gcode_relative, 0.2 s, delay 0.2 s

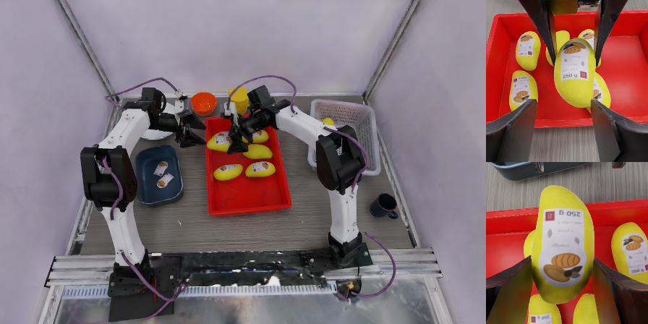R 393 3 146, 1 84 -54, 100 -6 -7, 56. L 414 89 189, -4 -96 -29, -100 4 -1, 58. Camera -162 21 923, 52 -6 -85, -11 -99 0

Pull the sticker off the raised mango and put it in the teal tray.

T1 G91 G1 X0.3 Y-0.6 Z-0.1 A0.0 B0.0 C0.0 S16.6
T2 G91 G1 X-0.8 Y0.1 Z-0.3 A-0.1 B0.2 C-0.1 S58.1
